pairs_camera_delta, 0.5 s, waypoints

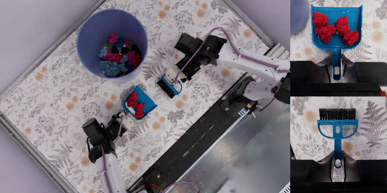R 161 -100 881, -33 40 86, -67 -74 8, 18. L -83 88 912, 54 -57 62, 71 71 3, 21. Camera 970, 0 -4 -100

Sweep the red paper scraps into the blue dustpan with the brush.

R: position x=-13 y=+39 z=+2 rotation rx=+0.5 ry=-4.5 rz=+8.9 grip=-18 | L: position x=-34 y=+23 z=-1 rotation rx=-0.3 ry=+1.0 rz=+9.5 grip=-21
